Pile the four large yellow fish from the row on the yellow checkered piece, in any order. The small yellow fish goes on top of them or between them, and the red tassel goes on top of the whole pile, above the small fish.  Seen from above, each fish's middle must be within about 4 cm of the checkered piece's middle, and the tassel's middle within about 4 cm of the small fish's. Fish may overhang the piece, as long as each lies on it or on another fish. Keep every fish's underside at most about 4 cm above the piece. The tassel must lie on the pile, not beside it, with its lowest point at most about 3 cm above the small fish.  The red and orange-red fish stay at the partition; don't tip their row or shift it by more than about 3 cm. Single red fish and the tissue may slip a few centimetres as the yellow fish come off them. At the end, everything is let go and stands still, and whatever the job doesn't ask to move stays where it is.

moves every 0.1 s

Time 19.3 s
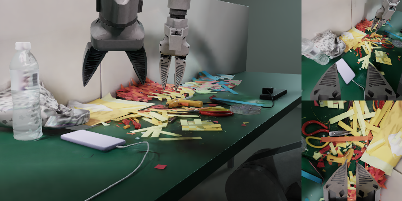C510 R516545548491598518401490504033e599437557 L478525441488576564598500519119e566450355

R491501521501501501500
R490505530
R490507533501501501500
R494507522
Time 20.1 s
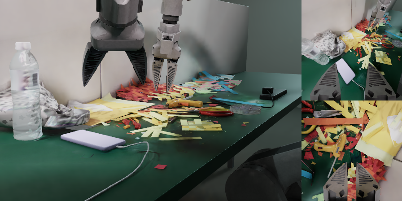C510 R510549564489597520401488507033e599443557 L478525441488576564598500519119e566450355

R498510509
R499509507
R500508506e497503495
R500508505e497502495
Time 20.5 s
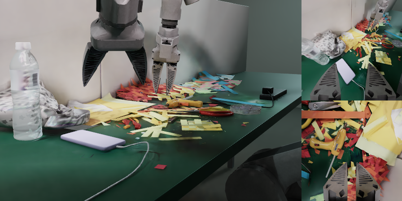C510 R510552567490597520401488507033e599446556 L478525441488576564598500519119e566450355

R496503502
R496503503
R498505503
R500506502
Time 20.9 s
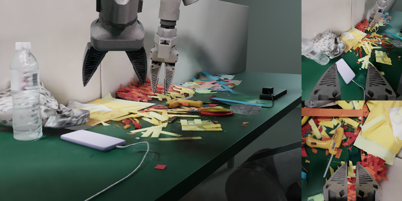C510 R508552569489597520401487507033e598446555 L478525441488576564598500519119e566450355

R501505501
R502504500
R502504500
R502503501
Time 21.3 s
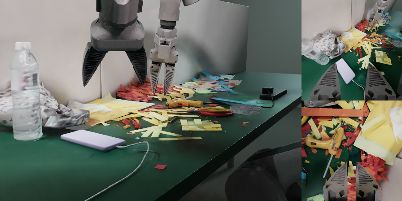C510 R509553569489597520401488507033e598447555 L478525441488576564598500519119e566450355

R502503501
R501502500
hold
hold
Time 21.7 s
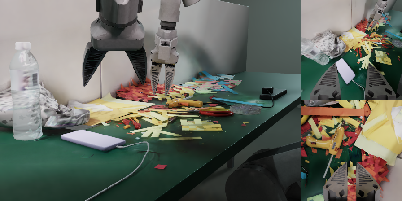C510 R509554569489597520401488506033e598447555 L478525441488576564598500519119e566450355

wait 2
R500502501501499499500
R501504503501497499500
R502505502501496499500
R501502501
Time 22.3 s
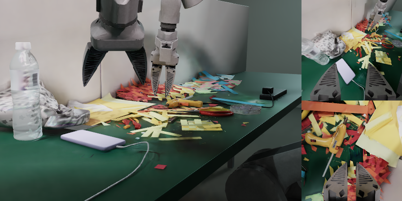C510 R510555570490597521401489502033e598448555 L478525441488576564598500519119e566450355

hold
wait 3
R499502501
R499504501
R499505501
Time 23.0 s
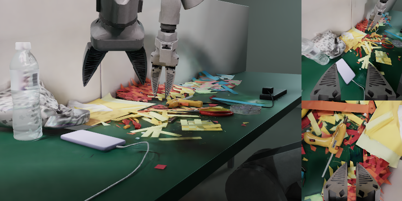C510 R509556570490597521401489502033e598449555 L478525441488576564598500519119e566450355

R500504501
R500504500
R500504500
R500504500
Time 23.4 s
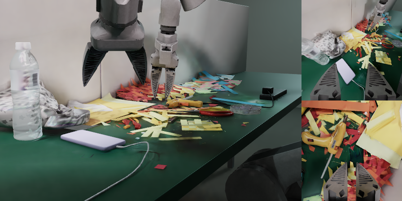C510 R509557570490597521401489502033e598450554 L478525441488576564598500519119e566450355

R500503501
R499503501
R499503501
R500503500
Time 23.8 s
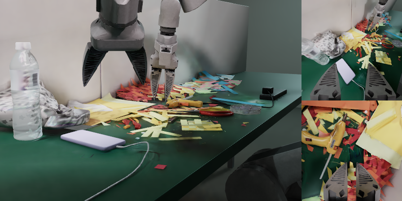C510 R509558571490597521401489502033e598451554 L478525441488576564598500519119e566450355

R501503500
R500502500
R500502500e497498496
R500502500
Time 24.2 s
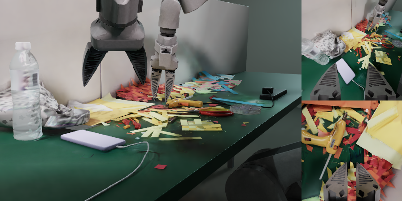C510 R509559571490597521401489502033e598451554 L478525441488576564598500519119e566450355

R500500500
R500500500
R500499500
R500498499
R501497499
R501498499
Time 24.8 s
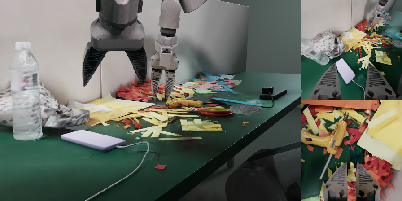C510 R509559570490597521401490501034e598450554 L478525441488576564598500519119e566450355

hold
R499499501
R499499501500501500467
R499499501500501500467
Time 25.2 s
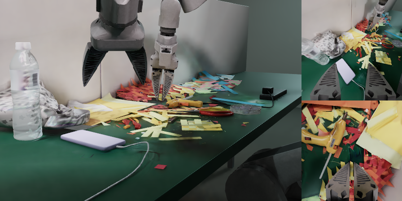C510 R509558571490597522401489502013e598450554 L478525441488576564598500519119e566450355

R501500499500500500487
R502501498500500500488
R500499500500501500488
hold
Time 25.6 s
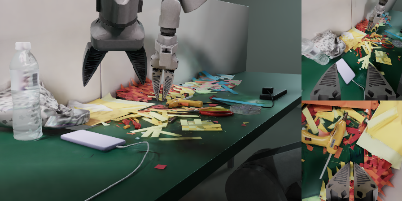C510 R509558571490597522401489502013e598450554 L478525441488576564598500519119e566450355

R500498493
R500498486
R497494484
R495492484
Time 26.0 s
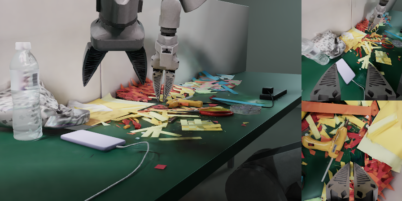C510 R510558566491597522401490502013e597448553 L478525441488576564598500519119e566450355

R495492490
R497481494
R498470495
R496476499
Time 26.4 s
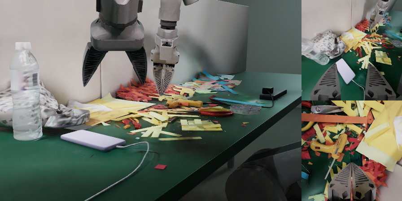C510 R509552563491597522401490501000e597444553 L478525441488576564598500519119e566450355

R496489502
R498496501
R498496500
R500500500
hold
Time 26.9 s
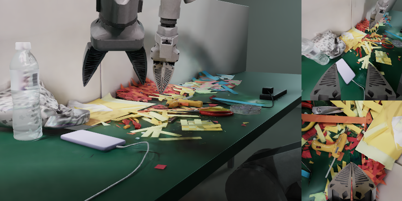C510 R510551563490597522401490502000e597443553 L478525441488576564598500519119e566450355

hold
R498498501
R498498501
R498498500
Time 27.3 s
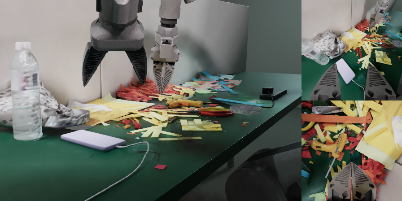C510 R509551564490597522401490502000e597443554 L478525441488576564598500519119e566450355

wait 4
R506502502497501500514
R512504504495502500511
R515504506494502500520
R512503504495502500513
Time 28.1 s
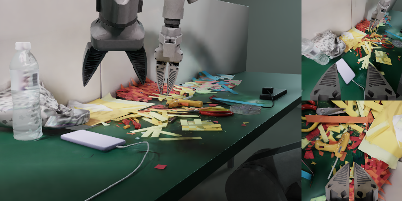C510 R513552565490598516401489505018e600441559 L478525441488576564598500519119e566450355

R510502504496501500507
R506501502
R505501502498500500513
R505502500497501500513
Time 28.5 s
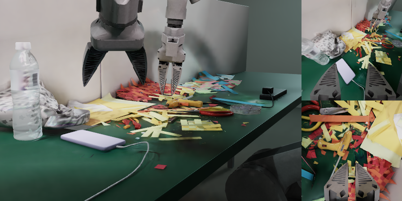C510 R516553566490599512401489507030e603440562 L478525441488576564598500519119e566450355

R505502501497501501507
R505502501
R506501501498500500500
R506502502498501500500
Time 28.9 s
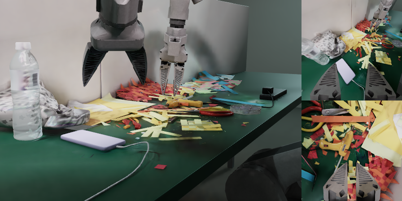C510 R518553566489599509401489509033e605440565 L478525441488576564598500519119e566450355

R504502502
R503501501
hold
hold
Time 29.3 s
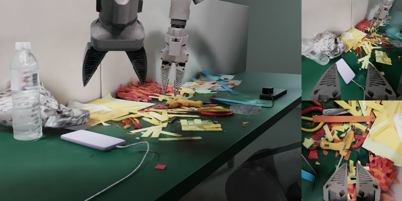C510 R518553566489599509401488509033e606440566 L478525441488576564598500519119e566450355

hold
R501503500
R501505501
R501507501
R502507499
R503508500500499499500
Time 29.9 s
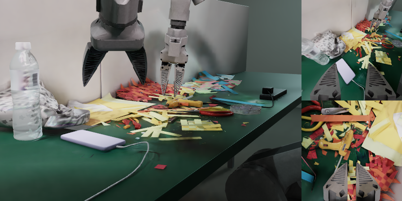C510 R518554567489599509401488509033e605440565 L478525441488576564598500519119e566450355

R503509500
R502509501
R502507501
R502507501
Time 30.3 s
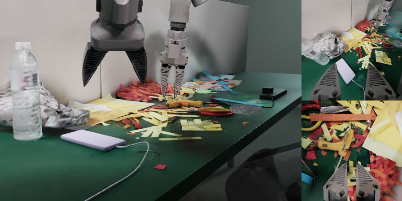C510 R518556567489599508401488509033e605442565 L478525441488576564598500519119e566450355

R502507501
R502507501
R502506501
R502506501
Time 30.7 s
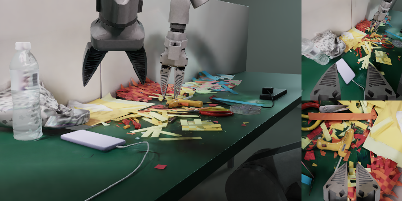C510 R518557567489599508401488509033e605442565 L478525441488576564598500519119e566450355

R502507501
R502507501
R502506501
R502505502
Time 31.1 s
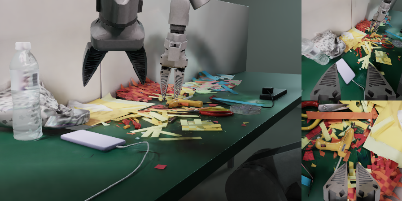C510 R518558567489599508401488509033e605443565 L478525441488576564598500519119e566450355

R502505502
R502506501
R502506501
R502506501
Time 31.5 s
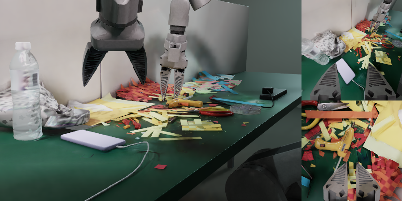C510 R518559567489599508401488509033e605444565 L478525441488576564598500519119e566450355

R502505501
R502505501
R502505501
R502506501
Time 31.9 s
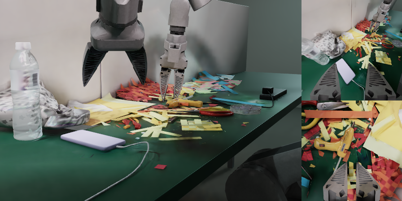C510 R517559567489599508401488509034e605444564 L478525441488576564598500519119e566450355

R500500500500500500500
hold
R501500500
hold
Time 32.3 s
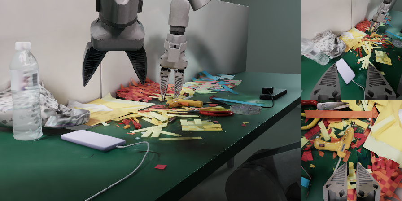C510 R517559567489599508401488509034e605444564 L478525441488576564598500519119e566450355

hold
R500501500
R500501501500500500466
R500501500500500500466
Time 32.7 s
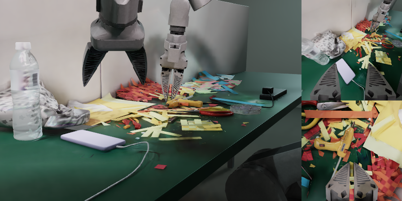C510 R517559567489599508401488510009e605444564 L478525441488576564598500519119e566450355

R500501500500500500488
R502502500
R502502500
R502502500
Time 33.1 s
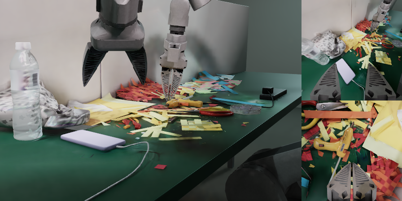C510 R517559567488599508401488510003e605444564 L478525441488576564598500519119e566450355

R502502500
R500499496
R498496492
R496493486
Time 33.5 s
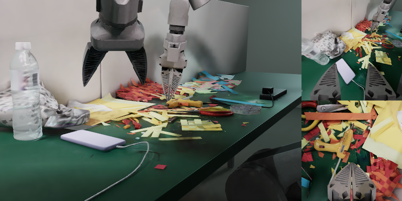C510 R516558565489599508401488510000e604444564 L478525441488576564598500519119e566450355

R494491485
R495493489
R496486492
R496478493
